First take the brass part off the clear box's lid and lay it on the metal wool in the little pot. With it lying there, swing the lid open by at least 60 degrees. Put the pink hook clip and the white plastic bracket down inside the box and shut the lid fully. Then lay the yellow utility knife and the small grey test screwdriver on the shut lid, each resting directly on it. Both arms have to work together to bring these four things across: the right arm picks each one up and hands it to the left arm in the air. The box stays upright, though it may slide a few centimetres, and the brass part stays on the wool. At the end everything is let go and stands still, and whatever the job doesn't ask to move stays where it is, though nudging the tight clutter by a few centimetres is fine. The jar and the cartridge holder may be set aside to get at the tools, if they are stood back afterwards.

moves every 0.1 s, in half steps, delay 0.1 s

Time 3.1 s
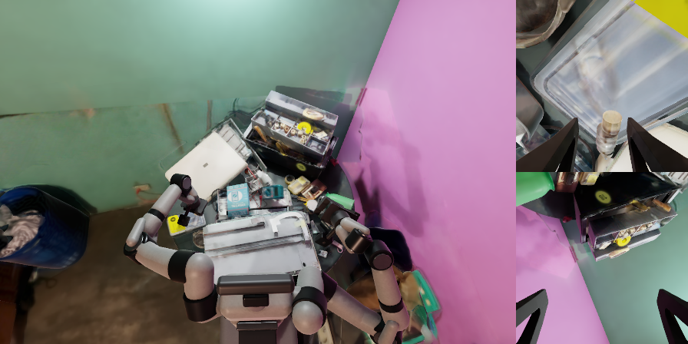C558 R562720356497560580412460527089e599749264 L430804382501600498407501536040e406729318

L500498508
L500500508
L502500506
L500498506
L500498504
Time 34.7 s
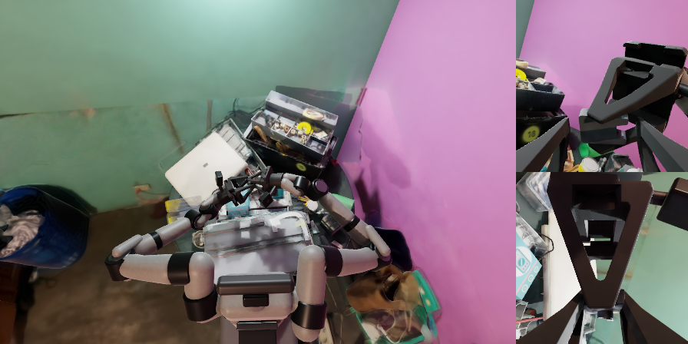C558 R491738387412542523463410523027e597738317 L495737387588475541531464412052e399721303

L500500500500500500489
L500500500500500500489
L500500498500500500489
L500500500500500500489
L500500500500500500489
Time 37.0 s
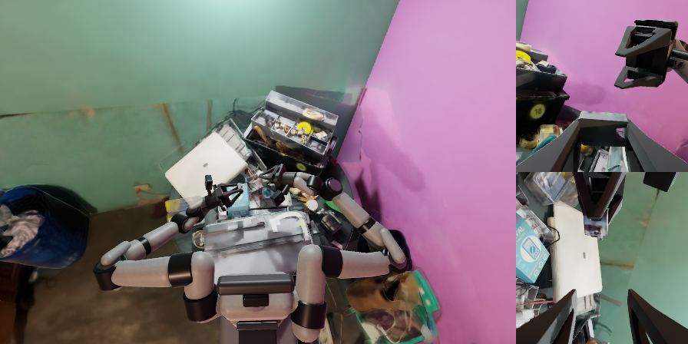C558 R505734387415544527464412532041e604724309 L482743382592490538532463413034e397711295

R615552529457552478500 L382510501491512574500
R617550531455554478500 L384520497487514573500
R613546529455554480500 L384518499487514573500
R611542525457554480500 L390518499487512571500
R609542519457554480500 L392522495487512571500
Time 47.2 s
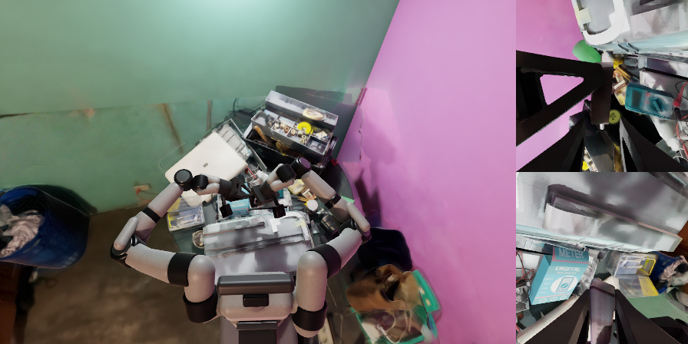C558 R495752368453587485428453450019e582731335 L493749377581558503442581507028e402717313

L506500496
L506500496
L504500496
L504500496
hold
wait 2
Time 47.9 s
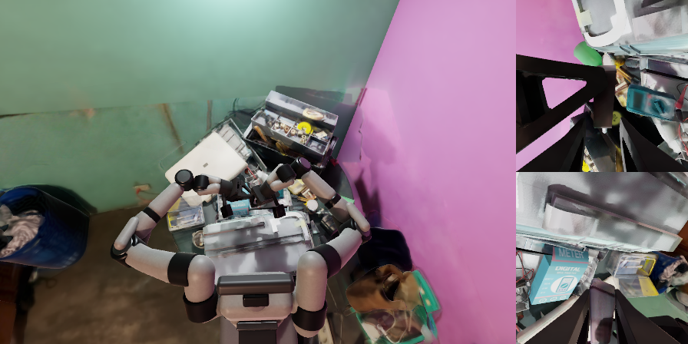C558 R495752368453587485428453450019e582731335 L493749376581558503442581507028e402717313

hold
L500500500500500500494
L500500500500500500494
L500500500500500500489
L500500500500500500489
L500500500500500500491
L500500500500500500493
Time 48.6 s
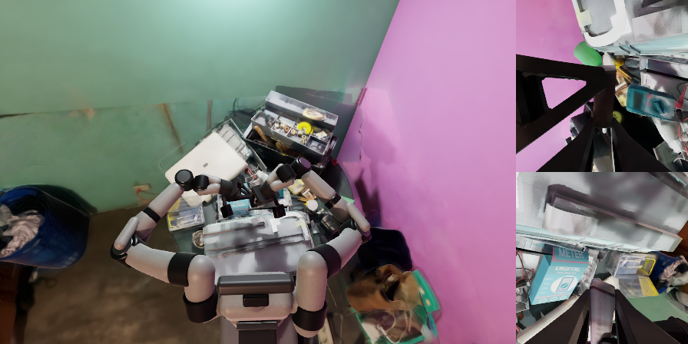C558 R495752368453587485428453450019e582731335 L493749376581558503442581507013e402717313

L500500500500500500495
L500500500500500500495
L500500500500500500504
hold
hold
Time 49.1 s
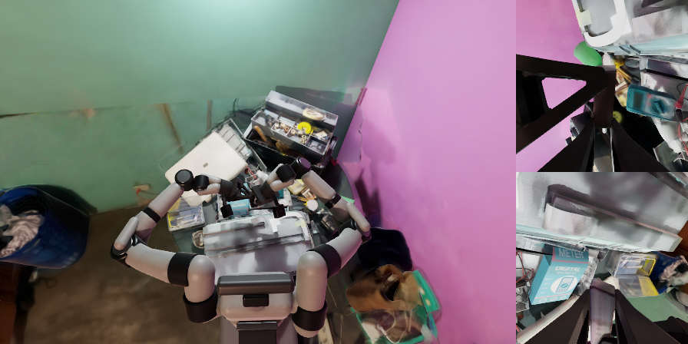C558 R495752368453587485428453450019e582731335 L493749376581558503442581507012e402717313

hold
R498500500500500500515
R498500500500500500515
R500502500500500500510
hold
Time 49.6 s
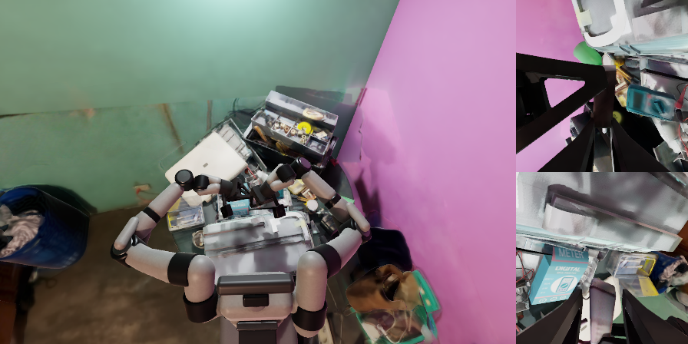C558 R495752368453587485428453450032e582730334 L493749376581558503442581507012e402717313

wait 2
R520470507
R540440512
R555450526492524496500 L468480501
R559480531484548489500e548438454 L438462499
R563510531474562489500e555446440 L398472507501490516500
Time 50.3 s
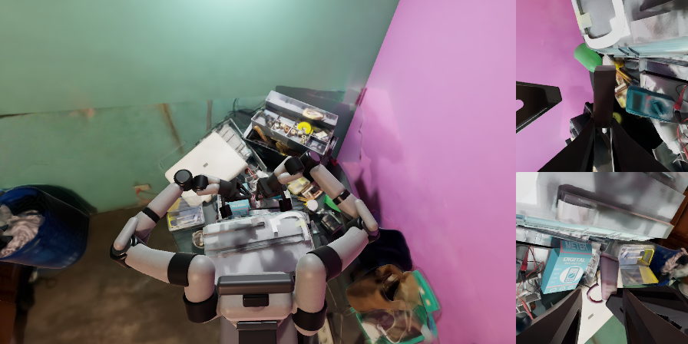C558 R502743371451586486423450460032e586721331 L491748376581558502442581507012e402716311

R569518533477566487500 L377490513505482532500
R565516533476568489500 L367508512504480540500
R567520531477568487500 L365518510502480542500
R567524531472568489500 L363520510502480542500
R565522529472566491500 L361520510502480542500
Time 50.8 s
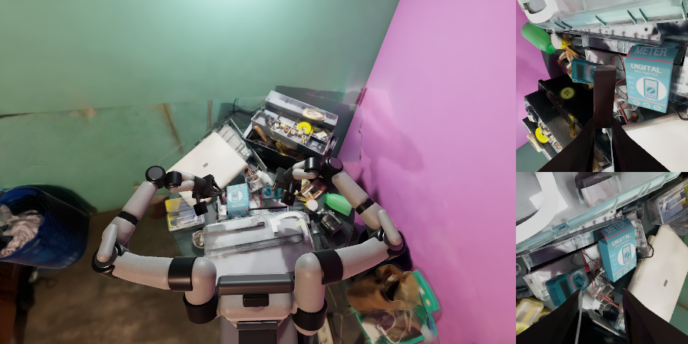C558 R518746381453588496413456523032e597710318 L460749379560579514421561498012e399703301

R561518529474566489500 L366524506502478542500
R559514527476566489500 L370530500504478542500
R555514526476566491500 L372538492504478540500
R553518526474566491500e505494488 L378544487502480540500
R547520524474564491500e502504498 L385556479500480538500
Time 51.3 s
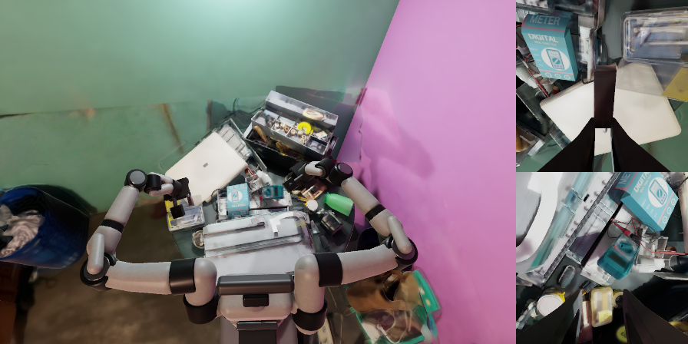C558 R534752390460592502444474578032e599703310 L427757380523594525405528484012e398697292

R543524520472564491500 L389562475502478538500
R549538522472562491500 L409570476501482532500
R549546526474558493500 L429576479501486524500
R558566543478550491500 L463586486499494512500
R564592551478542489500 L486594489
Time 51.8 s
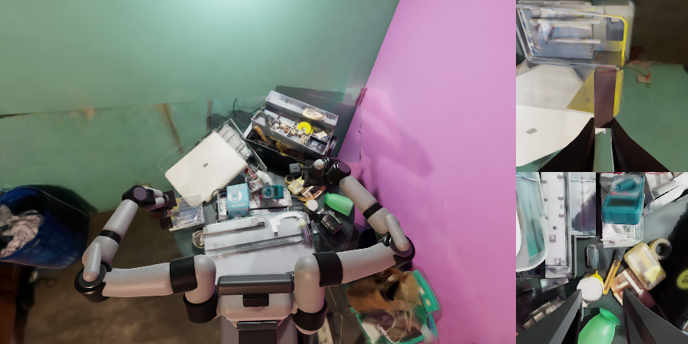C558 R547758397468595503492494600032e599705312 L405772376493596529405502470012e398695286

R548608542478540491500 L498576496
R531620529476540493500 L504556498
R501618514486520495500 L502524500
R484616505494504500500 L500506502
R476590495e491562512
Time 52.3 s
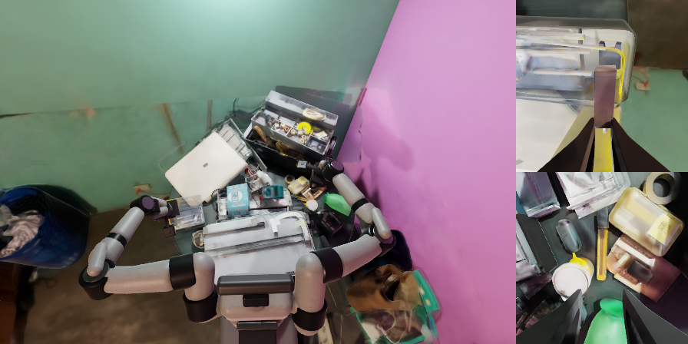C558 R560784409476597499527507596032e593718324 L404789374491596527405500470012e396701288

R484566493e496550506
R488530495
R492508498
R498498502
hold
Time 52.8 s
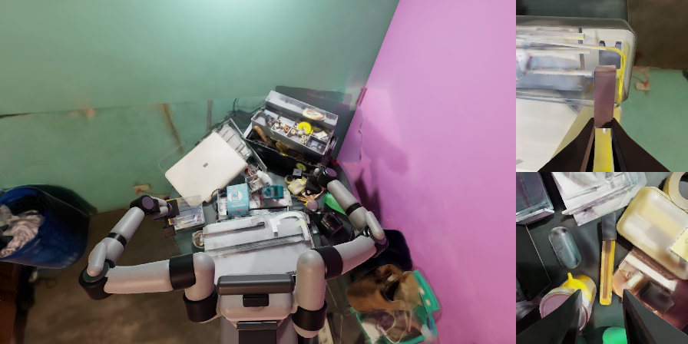C558 R557796407476597497526510596032e592726325 L404789374491596527405500470012e396701289

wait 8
L498516502
L498530504500504498500
L498540502498506498500
L498542498494506500500
L500534496484504497500
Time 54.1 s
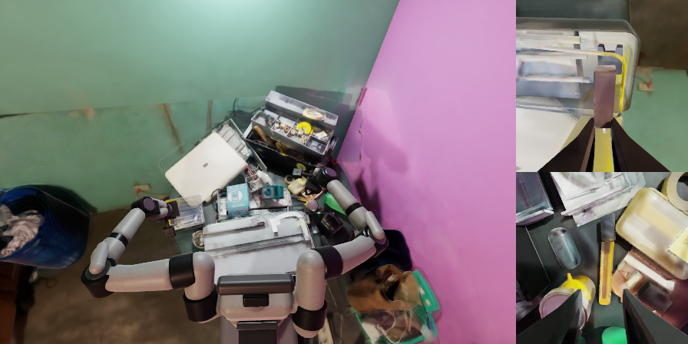C558 R557796408476597497526510596033e592726325 L403794376493596527404501472012e396704291

L500530494474502493500
L502528498474500491500
L504528500476502493500
L506526498476502493500
L506524502476502493500
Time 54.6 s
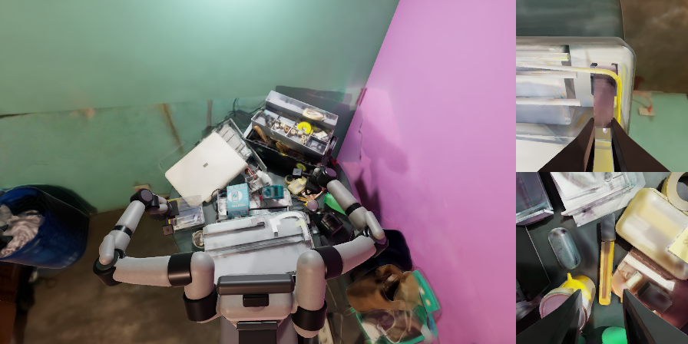C558 R557796408476597497526510596033e592726325 L401801375498600509404500472012e396713300

L506512502486502495500
L508500504
L506494502
L502494500
L502496498
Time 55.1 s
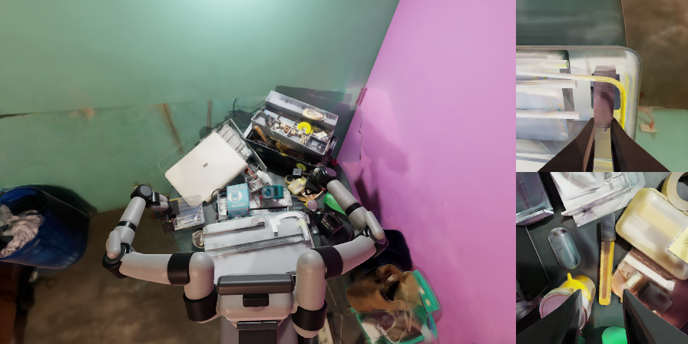C558 R557796408476597497526510596033e592726325 L402805375500600500404500472012e398718305

L502496498
hold
hold
hold
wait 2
R500500500500500500494 L500500500500500500514
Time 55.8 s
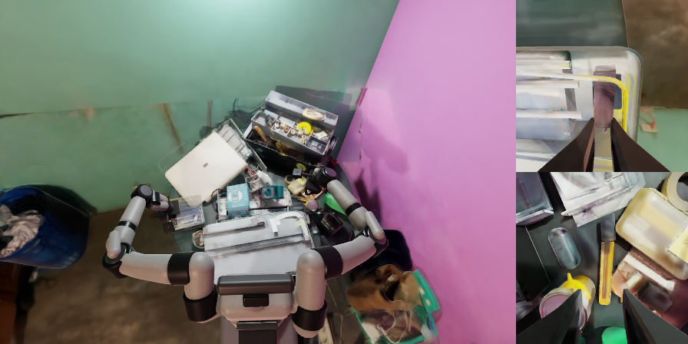C558 R557796408476597497526510596033e592726325 L402804375500600500404500473012e398718305

R500500500500500500494 L500500500500500500514
L500500500500500500510
hold
hold
hold
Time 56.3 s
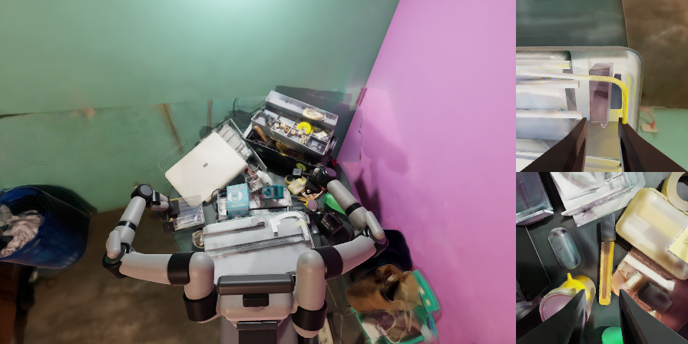C558 R557796408476597497526510596027e591727326 L402804375500600500404500473025e398717305

hold
R488542503504502498500 L504472500
R476582505506504498500 L508444500
R468602497 L511416513
R476604489498502500500 L511410519
R486572493 L517404529
R486550495 L523402533
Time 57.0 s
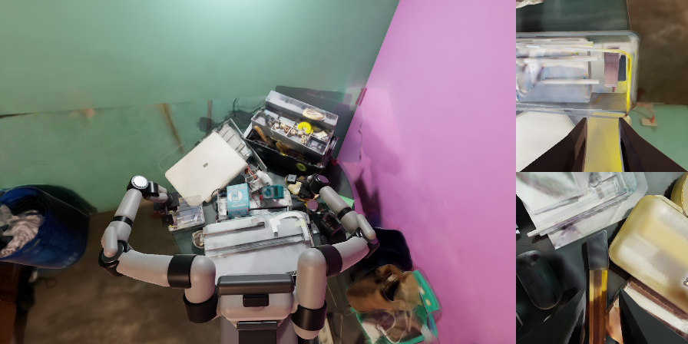C558 R552812409477597502528505596027e588736327 L405787378501600500404500472025e399710305

R494526498 L517442523
R500516496 L506482510
R504512494e500512496 L500510496
R504512494 L500510496
R502512490 L500510496
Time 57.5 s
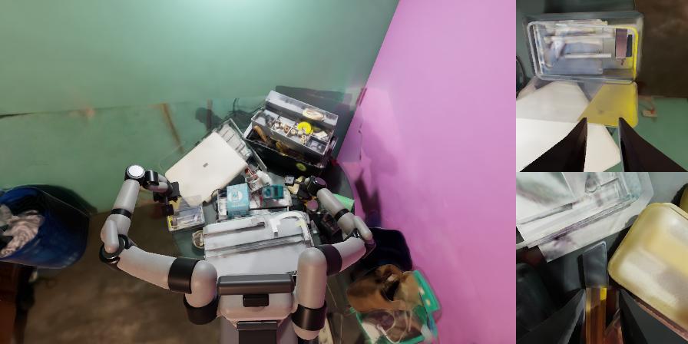C558 R551816410477597503528503596027e587739328 L408775382500600502404501473025e402705307

R500510490 L498510496
R500510492 L498506498
R500508492 L498504498
R500508492
R500508492
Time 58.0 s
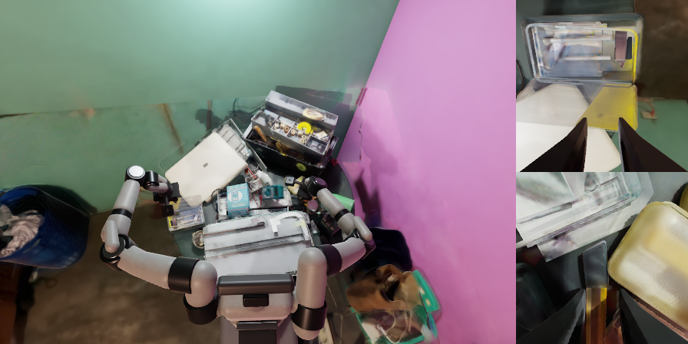C558 R551816410477597503528503596027e587740328 L408777381500600501404500473025e402705307

R498508494
R498508494
R500506490
R501504486
R498508490
R504510496
R506508500
R506508500
